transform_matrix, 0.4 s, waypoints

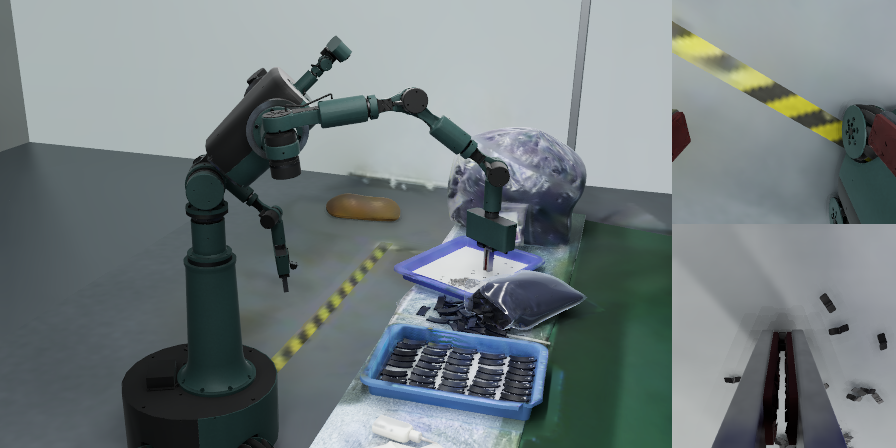R 807 -347 28, 0 0 -100, 42 -91 0, 2. L 300 412 -334, 10 1 -99, 2 -100 -1, 86. Base. Camera 152 -2238 864, 12 93 -34, 99 -13 0
right matrix: 0.907 0.422 0.002 0.807 0.422 -0.907 0.000 -0.347 0.002 0.000 -1.000 0.028; gripper: 0.002
left matrix: 0.995 0.016 0.100 0.300 0.015 -1.000 0.008 0.412 0.101 -0.007 -0.995 -0.334; gripper: 0.086
base: 0.000 0.000 0.000

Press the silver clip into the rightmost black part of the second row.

right matrix: 0.904 0.427 0.000 0.807 0.427 -0.904 0.003 -0.346 0.001 -0.002 -1.000 0.115; gripper: 0.000
left matrix: 0.995 0.016 0.101 0.300 0.015 -1.000 0.007 0.412 0.101 -0.005 -0.995 -0.334
